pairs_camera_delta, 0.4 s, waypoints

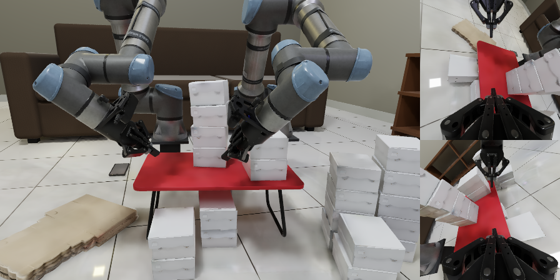R -155 35 760, 67 55 50, -8 72 -69, 0. L 45 45 750, -52 56 64, 8 -72 69, 1. Camera 569, 1 -96 -28

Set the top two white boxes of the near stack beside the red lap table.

R: position x=+41 y=-147 z=+73 rotation rx=-0.3 ry=+7.3 rz=-2.0 grip=-1 | L: position x=+37 y=-149 z=+51 rotation rx=-0.5 ry=+4.1 rz=+1.2 grip=-1
